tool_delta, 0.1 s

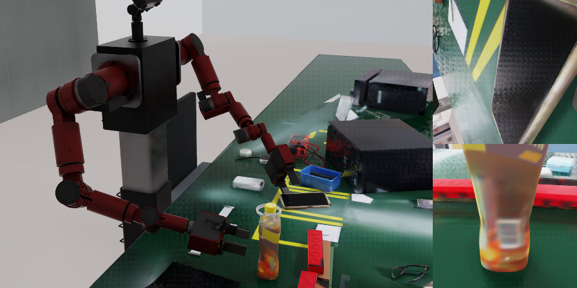R 75 763 1282, 97 21 -15, -15 0 -99, 78. L 276 810 1746, 34 58 -74, -23 82 53, 78. Camera 866, 0 34 94, 100 0 0

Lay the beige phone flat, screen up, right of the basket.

R500500500 L499507488500500500501
